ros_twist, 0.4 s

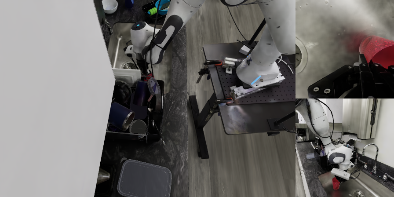R 571 -85 -54, -6 13 -99, -45 88 15, 3. Camera 598 572 926, -3 -46 -89, -100 7 0

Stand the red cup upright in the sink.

twist: {linear: {x: 0.001, y: 0.000, z: 0.001}, angular: {x: 0.00, y: -0.01, z: -0.02}}
gripper: {position: 0.000}
